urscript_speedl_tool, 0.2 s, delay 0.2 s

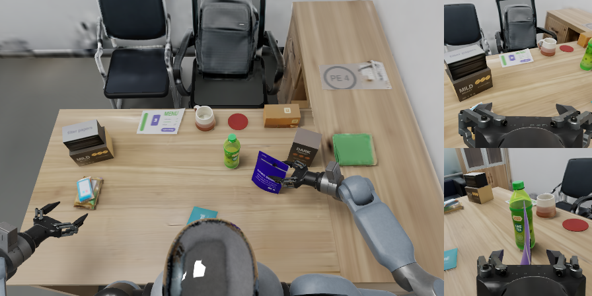R 181 1060 517, -78 42 46, 55 12 83, 71. L -473 948 334, 32 58 75, 93 -2 -38, 103. Camera 1197, -1 87 50, 100 1 0

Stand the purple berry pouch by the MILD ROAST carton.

speedl(in_tool([0.001, 0.003, -0.002, -0.04, 0.01, 0.01]), a=5) # right
rq_move(179) # right
speedl(in_tool([0.000, 0.000, 0.000, 0.00, 0.00, 0.00]), a=5) # left
rq_move(0) # left
